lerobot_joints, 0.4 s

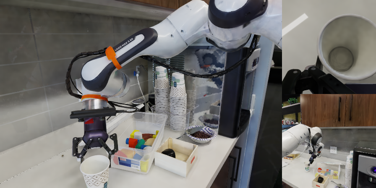R joints -9 52 35 -86 1 113 57, 556 308 100, -46 35 -82, 62 79 0, 78. Camera 113 550 488, 67 -69 -29, -72 -69 -3
{"j1.pos": -9.2, "j2.pos": 52.4, "j3.pos": 35.5, "j4.pos": -85.8, "j5.pos": 0.8, "j6.pos": 112.5, "j7.pos": 56.6, "grip.pos": 88}

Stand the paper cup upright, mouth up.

{"j1.pos": -9.0, "j2.pos": 54.1, "j3.pos": 35.7, "j4.pos": -85.1, "j5.pos": 0.7, "j6.pos": 112.5, "j7.pos": 55.7, "grip.pos": 88}
